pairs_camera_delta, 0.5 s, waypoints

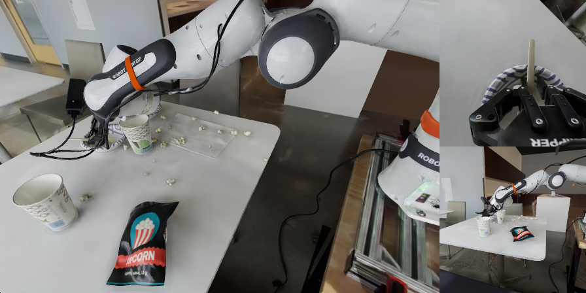R -430 -28 725, -59 64 50, -31 -75 59, 24. Camera 447, -3 -79 -62

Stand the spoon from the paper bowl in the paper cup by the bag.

position x=+1 y=-1 z=-1 rotation rx=-0.1 ry=+0.0 rz=+0.0 grip=-24
